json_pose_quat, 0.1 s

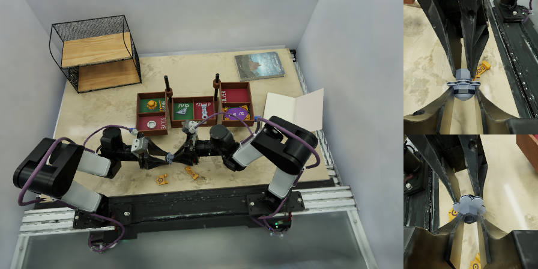R 177 39 93, 11 98 -18, 93 -16 -33, 20. L 178 75 86, -6 -99 -11, -100 6 3, 28. Camera -166 -35 902, 47 -3 -88, -8 -100 -1
{"right": {"position": [0.177, 0.039, 0.093], "rotation": [0.503, -0.650, -0.408, -0.397], "gripper": 0.020}, "left": {"position": [0.178, 0.075, 0.086], "rotation": [0.493, 0.520, -0.533, 0.450], "gripper": 0.028}}

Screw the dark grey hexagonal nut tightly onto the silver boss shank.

{"right": {"position": [0.181, 0.040, 0.093], "rotation": [0.535, -0.715, -0.308, -0.328], "gripper": 0.000}, "left": {"position": [0.181, 0.074, 0.086], "rotation": [0.487, 0.520, -0.534, 0.455], "gripper": 0.000}}
